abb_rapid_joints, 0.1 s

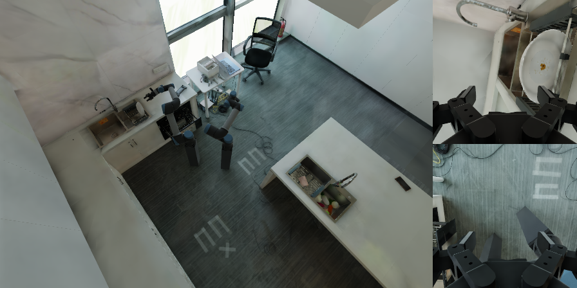R joints -205 -115 103 -76 -89 18, 326 -253 700, -1 2 -100, -68 -73 -1, 85. L joints -152 -42 54 -62 -18 -53, 462 919 557, -63 74 -24, 30 -5 -95, 85. Camera -1284 -242 2874, 45 5 -89, 11 -99 0
T_ROB_R: MoveAbsJ [-204.9,-115.4,102.7,-76.3,-89.4,18.2], vmax, fine, tool0;
T_ROB_R: g_MoveTo 84.9;
T_ROB_L: MoveAbsJ [-151.5,-42.2,54.4,-61.5,-18.3,-53.4], vmax, fine, tool0;
T_ROB_L: g_MoveTo 85.0;

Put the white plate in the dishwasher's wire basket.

T_ROB_L: MoveAbsJ [-150.4,-40.4,53.5,-60.9,-16.5,-55.3], vmax, fine, tool0;
